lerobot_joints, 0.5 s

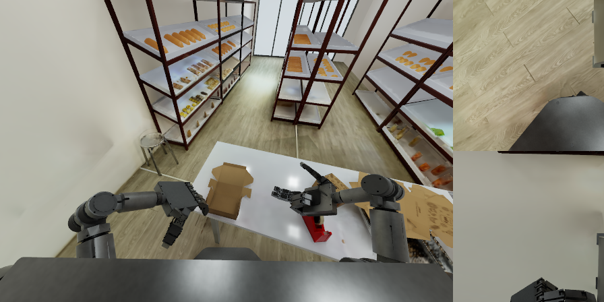R joints 126 -101 101 85 18 -104 -66, 429 -298 258, 43 76 49, 44 -65 62, 162, tips -101 4 163, -213 -171 119, -193 -197 119, -52 -80 42, -34 -101 42. L joints -76 -117 -99 133 -16 -94 -110, 240 201 209, -44 48 -76, 87 0 -49, 168, tips -105 4 160, -204 186 113, -182 212 112, -47 84 40, -29 104 40. Torso joints 31. Base. Camera 33 -2 817, 72 1 -70, 1 -100 0
{"right_j1.pos": 126.3, "right_j2.pos": -101.3, "right_j3.pos": 100.6, "right_j4.pos": 85.5, "right_j5.pos": 17.7, "right_j6.pos": -104.4, "right_j7.pos": -65.8, "right_grip.pos": 100, "right_thumb_x.pos": -101.1, "right_thumb_y.pos": 3.8, "right_thumb_z.pos": 163.2, "right_index_x.pos": -213.1, "right_index_y.pos": -171.1, "right_index_z.pos": 119.2, "right_middle_x.pos": -192.7, "right_middle_y.pos": -197.4, "right_middle_z.pos": 119.1, "right_ring_x.pos": -51.8, "right_ring_y.pos": -80.3, "right_ring_z.pos": 41.6, "right_little_x.pos": -34.4, "right_little_y.pos": -100.9, "right_little_z.pos": 42.4, "left_j1.pos": -76.5, "left_j2.pos": -117.3, "left_j3.pos": -98.8, "left_j4.pos": 133.2, "left_j5.pos": -16.4, "left_j6.pos": -94.3, "left_j7.pos": -110.0, "left_grip.pos": 100, "left_thumb_x.pos": -104.9, "left_thumb_y.pos": 4.0, "left_thumb_z.pos": 160.3, "left_index_x.pos": -204.0, "left_index_y.pos": 186.5, "left_index_z.pos": 112.5, "left_middle_x.pos": -182.2, "left_middle_y.pos": 211.6, "left_middle_z.pos": 112.5, "left_ring_x.pos": -46.9, "left_ring_y.pos": 83.6, "left_ring_z.pos": 39.7, "left_little_x.pos": -28.8, "left_little_y.pos": 103.8, "left_little_z.pos": 40.2, "t1.pos": 31.1, "forward.pos": 0.0, "left.pos": 0.0, "turn_left.pos": 0.0}

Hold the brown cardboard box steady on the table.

{"right_j1.pos": 126.3, "right_j2.pos": -101.3, "right_j3.pos": 100.6, "right_j4.pos": 85.5, "right_j5.pos": 17.8, "right_j6.pos": -104.4, "right_j7.pos": -65.8, "right_grip.pos": 100, "right_thumb_x.pos": -100.4, "right_thumb_y.pos": 3.6, "right_thumb_z.pos": 163.2, "right_index_x.pos": -212.6, "right_index_y.pos": -170.8, "right_index_z.pos": 119.8, "right_middle_x.pos": -192.0, "right_middle_y.pos": -196.9, "right_middle_z.pos": 119.8, "right_ring_x.pos": -52.0, "right_ring_y.pos": -80.5, "right_ring_z.pos": 40.9, "right_little_x.pos": -34.4, "right_little_y.pos": -100.9, "right_little_z.pos": 42.3, "left_j1.pos": -76.5, "left_j2.pos": -117.4, "left_j3.pos": -98.8, "left_j4.pos": 133.2, "left_j5.pos": -16.4, "left_j6.pos": -94.4, "left_j7.pos": -110.0, "left_grip.pos": 100, "left_thumb_x.pos": -104.9, "left_thumb_y.pos": 4.2, "left_thumb_z.pos": 160.3, "left_index_x.pos": -203.5, "left_index_y.pos": 186.0, "left_index_z.pos": 113.2, "left_middle_x.pos": -182.0, "left_middle_y.pos": 211.4, "left_middle_z.pos": 112.8, "left_ring_x.pos": -47.1, "left_ring_y.pos": 83.8, "left_ring_z.pos": 39.0, "left_little_x.pos": -29.0, "left_little_y.pos": 104.0, "left_little_z.pos": 39.5, "t1.pos": 31.1, "forward.pos": 24.0, "left.pos": -8.6, "turn_left.pos": 1.1}
